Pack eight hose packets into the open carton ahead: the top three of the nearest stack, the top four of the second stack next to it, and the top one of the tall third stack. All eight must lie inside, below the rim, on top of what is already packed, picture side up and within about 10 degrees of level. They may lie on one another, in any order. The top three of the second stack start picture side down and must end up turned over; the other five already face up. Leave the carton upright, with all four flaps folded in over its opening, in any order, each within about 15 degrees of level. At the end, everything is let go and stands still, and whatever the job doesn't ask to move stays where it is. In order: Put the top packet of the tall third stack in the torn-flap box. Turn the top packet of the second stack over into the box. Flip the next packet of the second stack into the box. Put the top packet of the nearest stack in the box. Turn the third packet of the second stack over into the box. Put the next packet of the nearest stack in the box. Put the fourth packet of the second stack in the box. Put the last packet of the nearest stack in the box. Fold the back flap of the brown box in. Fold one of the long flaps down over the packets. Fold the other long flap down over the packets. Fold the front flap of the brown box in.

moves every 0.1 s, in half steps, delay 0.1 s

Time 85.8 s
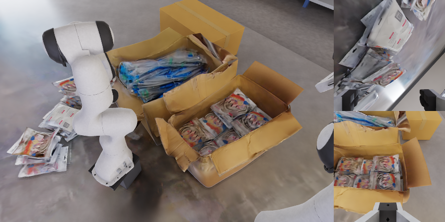C552 R666667416472588538581500559000e613606298 L384744464431555548429434474076e431607405

L426566465469496525500
L439554473473496523500
L447548474477496521500
L467532483485498515500
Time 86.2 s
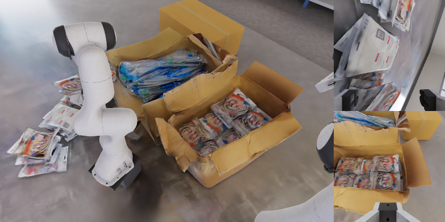C552 R666667416472588538581500559000e613606298 L368758456419549534445417490076e428618424

L477522489490500508500
L490506498
L496500500
hold
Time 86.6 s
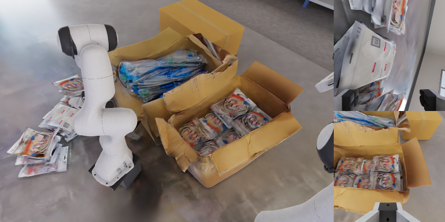C552 R666667416472588538581500559000e613606298 L365761455418547532448415493076e427622430

hold
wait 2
L500508498498500502500
L500518498494504506500
L500546498491510514500
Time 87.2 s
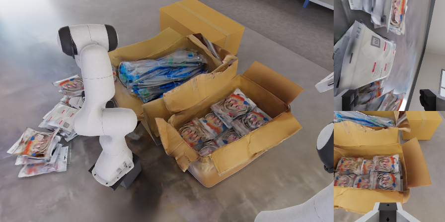C552 R666667416472588538581500559000e613606298 L365762455418547532449414495076e428624431

L502566502487516523500
L500584504485518527500
L496586506485518527500
L479562513491512516500
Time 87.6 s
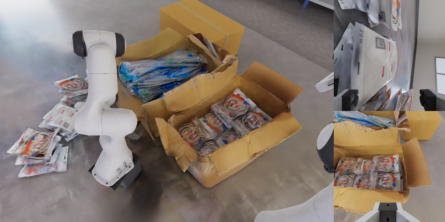C552 R666667416472588538581500559000e613606298 L365775455415537537464407509076e431639444

L465540518496506508500
L461516520
L465514516
L474514511
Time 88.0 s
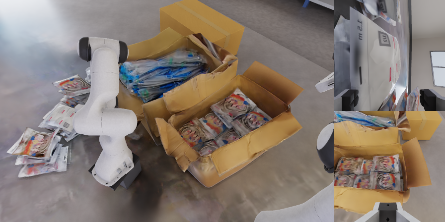C552 R666667416472588538581500559000e613606299 L359782458414533539470406513076e431651451

L477514513
L476512511
L474512511
L478512509
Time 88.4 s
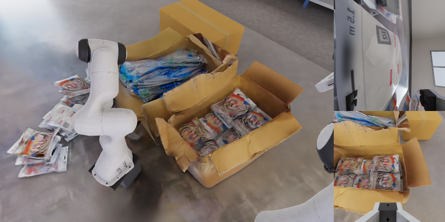C552 R666667416472588538581500559000e613606299 L354784460414533540470406514076e429653451

L482510509
L490506504
L496502502
L498494500500500500483
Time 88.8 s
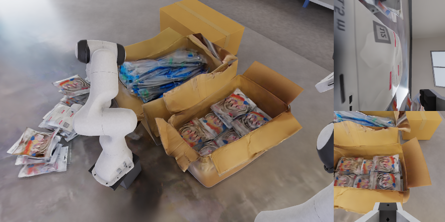C552 R666667416472588538581500559000e613606299 L352785461414533540470406513076e427654451

L498486500500500500483
L498476500498500500471
L496472502498500500490
L494476504500500500471
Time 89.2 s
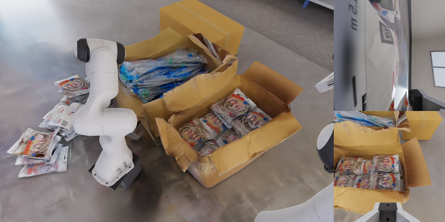C552 R666667416472588538581500559000e613606299 L351782461414533539470405514039e428652451

L490480504500502500490e489480488
L492490502500502498471e490488492
L494494500500500498489
L498498500500500500494
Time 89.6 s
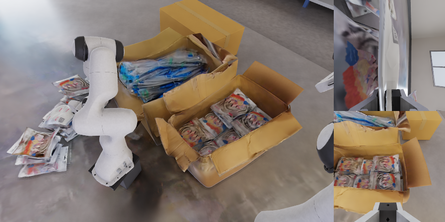C552 R666667416472588538581500559000e613606299 L350778462414533539470406514006e427648449

L500496502500502502494
L498488502500500502494
L496480500
L496462502
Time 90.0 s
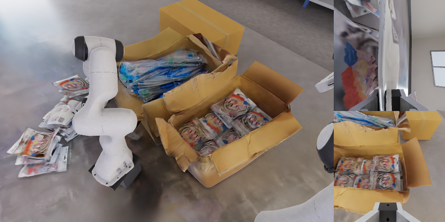C552 R666667416472588538581500559000e613606299 L349777462414533539470406514006e427646448

L496450502
L496432502
L496424502
L504414506506494492494
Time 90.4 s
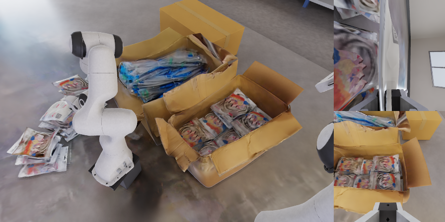C552 R666667416472588538581500559000e613606299 L349766463414533539470405514006e428637442

L515412511513486485494
L525406517519478477494
L531406517521472475494
L539406520525470469494
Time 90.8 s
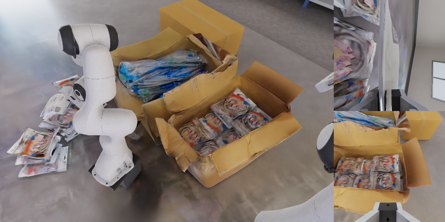C552 R666667416472588538581500559000e613606299 L352748465414540533457410498006e429619426

L543406522528468467494
L547406524530468463494
L549408522532468462494
L553410524536470460494
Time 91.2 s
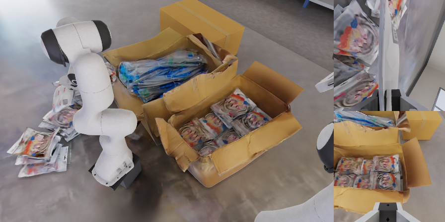C552 R666667416472588538581500559000e613606299 L362729470421556524439428467006e429606401

L555414523538470460495
L557420523538472458495
L557422525540472460495
L561430527542474460495
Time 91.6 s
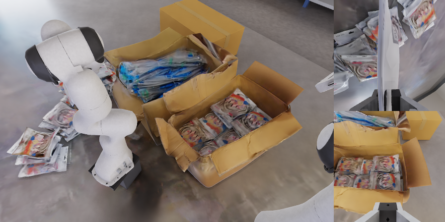C552 R666667416472588538581500559000e613606299 L374711476435571527433463435006e428602379

L561434527542474462495
L563440527542476464495
L563438527545476468495
L565438529547476474495
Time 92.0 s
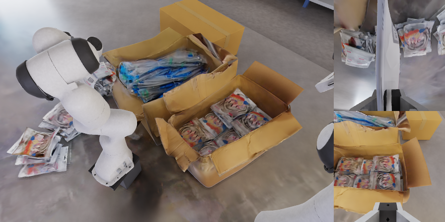C552 R666667416472588538581500559000e613606299 L387697482450576541443506418006e428603365

L563438529547478478495
L561440529545482484495
L561442527543484488495
L559448527542486490495
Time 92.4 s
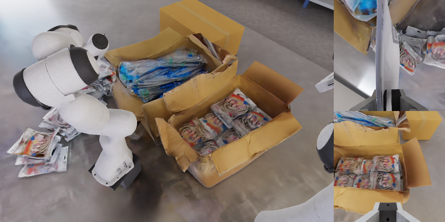C552 R666667416472588538581500559000e613606299 L401685488455568558459542419006e429604357

L558452531540488492495
L551464530534492494495
L547472526530496495495
L535484516522498497495
